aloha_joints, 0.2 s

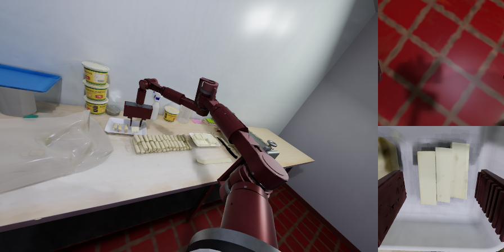R joints 32 49 -17 -41 97 81 41, 736 -645 58, 12 -12 -99, -67 -74 1, 51. L joints 76 89 -79 -82 10 45 -17, 459 420 -392, 49 2 -87, 2 -100 -1, 92. Base. Head -64 40. Camera 199 -44 555, 26 -86 -44, -84 -42 33
[1.319, 1.545, -1.379, -1.436, 0.166, 0.786, -0.295, 1.00, 0.559, 0.854, -0.304, -0.710, 1.687, 1.411, 0.720, 0.55, 0.000, 0.000, 0.000, -1.111, 0.699]

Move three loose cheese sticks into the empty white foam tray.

[1.319, 1.545, -1.379, -1.436, 0.166, 0.786, -0.295, 0.99, 0.685, 0.905, -0.313, -0.773, 1.639, 1.466, 0.827, 0.55, 0.000, 0.000, -0.003, -1.111, 0.699]
